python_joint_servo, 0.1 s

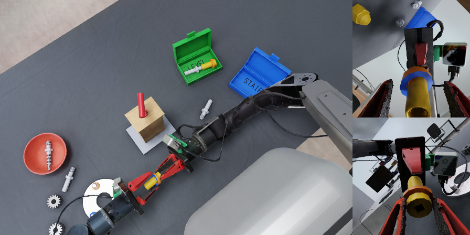R joints -6 148 -73 -76 19 73, 291 58 126, 1 100 10, 71 6 -70, 25. L joints 0 123 -61 -69 21 -17, 291 94 133, 1 -98 -19, 64 -13 75, 56. Camera 222 61 919, 21 -17 -96, -63 -77 0
right.servo_j([-0.109, 2.592, -1.282, -1.325, 0.329, 1.270])
right.gripper.move(0.025)
left.servo_j([0.001, 2.153, -1.069, -1.202, 0.365, -0.288])
left.gripper.move(0.056)

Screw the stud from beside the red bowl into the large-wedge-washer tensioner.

right.servo_j([-0.104, 2.591, -1.277, -1.319, 0.323, 1.259])
right.gripper.move(0.006)
left.servo_j([-0.006, 2.103, -1.076, -1.249, 0.422, -0.242])
